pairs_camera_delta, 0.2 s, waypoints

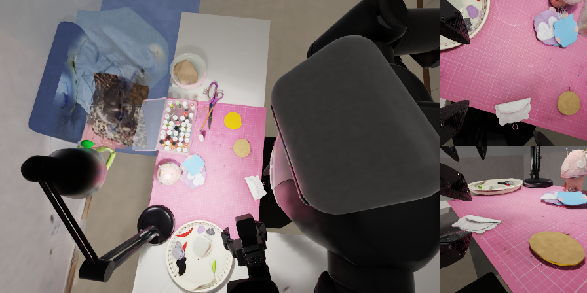R 184 102 825, -66 68 32, 32 -12 94, 48. L 71 273 716, -8 -15 99, 97 -23 4, 84. Camera 882, 0 -19 -98

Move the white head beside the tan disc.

R: position x=+0 y=+7 z=+0 rotation rx=-0.4 ry=-0.6 rz=-0.8 grip=+1 | L: position x=+0 y=-1 z=+0 rotation rx=+0.1 ry=-0.1 rz=+0.0 grip=+1
